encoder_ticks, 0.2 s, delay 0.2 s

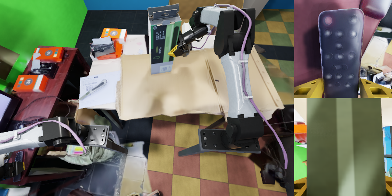R joints 8 159 130 -70 -60 79, 459 -72 180, -20 85 -49, -97 -23 1, 60. L joints 114 156 95 -35 10 95, -142 663 -7, 19 -2 -98, 33 -94 9, 40. Camera -86 0 737, 42 5 -91, 4 -100 -4
2140,3855,3522,1246,1366,2950,60,3348,3821,3128,1651,2160,3129,40

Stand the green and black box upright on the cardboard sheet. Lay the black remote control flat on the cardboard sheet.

2047,3778,3503,1176,1373,2937,19,3169,3621,3006,1646,2162,3005,0
